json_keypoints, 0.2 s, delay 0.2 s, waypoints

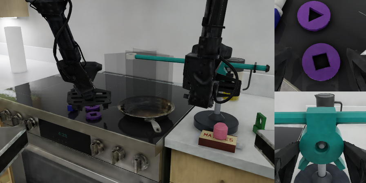R 409 -231 198, 89 -45 -1, -45 -89 1, 58. L 552 175 39, 78 4 -63, 5 -100 0, 77. Camera -290 7 397, 94 0 -33, 0 -100 0
{"right": {"points": [301.3, -176.9, 198.7, 426.1, -195.8, 197.3, 391.3, -265.4, 197.9]}, "left": {"points": [458.9, 170.3, 114.4, 554.8, 126.6, 39.3, 549.9, 223.5, 39.2]}}

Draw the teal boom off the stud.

{"right": {"points": [289.4, -170.9, 199.6, 411.3, -195.3, 199.4, 382.1, -253.8, 199.9]}, "left": {"points": [458.7, 171.1, 114.2, 554.7, 126.7, 39.2, 550.1, 224.6, 39.4]}}
